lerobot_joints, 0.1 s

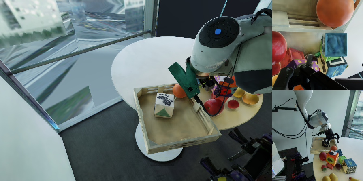R joints 1 11 5 -135 -62 140 157, 539 -36 128, 24 -53 -82, 94 -8 34, 87. Camera 323 445 518, 57 -39 -72, -56 -83 0
{"j1.pos": 0.6, "j2.pos": 10.5, "j3.pos": 5.4, "j4.pos": -135.4, "j5.pos": -61.7, "j6.pos": 140.4, "j7.pos": 157.1, "grip.pos": 99}

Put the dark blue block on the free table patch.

{"j1.pos": -0.1, "j2.pos": 16.8, "j3.pos": 3.7, "j4.pos": -130.8, "j5.pos": -61.4, "j6.pos": 140.8, "j7.pos": 155.9, "grip.pos": 99}
